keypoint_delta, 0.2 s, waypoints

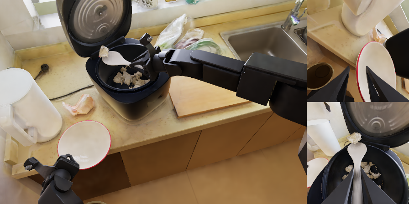R -67 553 530, -86 40 33, 38 4 93, 16. L -292 718 245, -21 63 75, 59 -53 61, 41. Camera 773, 0 83 56, 100 0 0

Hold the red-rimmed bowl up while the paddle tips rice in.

R507502498497479514486481485 L500500500498502497503498502
